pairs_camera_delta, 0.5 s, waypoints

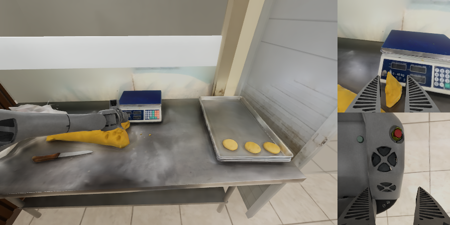R 253 894 555, 0 82 57, 100 0 1, 119. L -304 24 901, -15 -1 99, 98 -14 14, 67. Base. Camera 647, 0 -81 -59

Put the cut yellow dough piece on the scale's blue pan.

R: position x=+0 y=+0 z=+0 rotation rx=+0.0 ry=+0.0 rz=+0.0 grip=-1 | L: position x=+2 y=+40 z=+29 grip=+2 | base forward=+0 left=+0 turn_left=+0.0
